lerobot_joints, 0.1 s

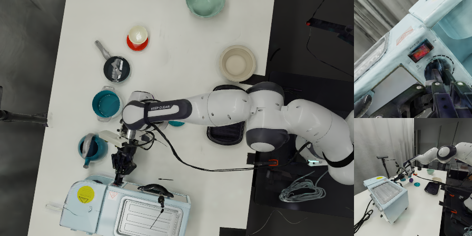R joints -15 65 24 -67 68 112 94, 772 234 143, 14 98 -15, 74 -20 -64, 9. Camera 585 52 1378, 0 -6 -100, -99 -13 1
{"j1.pos": -15.1, "j2.pos": 64.7, "j3.pos": 23.9, "j4.pos": -67.3, "j5.pos": 68.5, "j6.pos": 111.6, "j7.pos": 94.0, "grip.pos": 10}

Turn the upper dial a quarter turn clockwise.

{"j1.pos": -13.2, "j2.pos": 63.8, "j3.pos": 21.3, "j4.pos": -66.9, "j5.pos": 69.7, "j6.pos": 111.9, "j7.pos": 131.6, "grip.pos": 0}
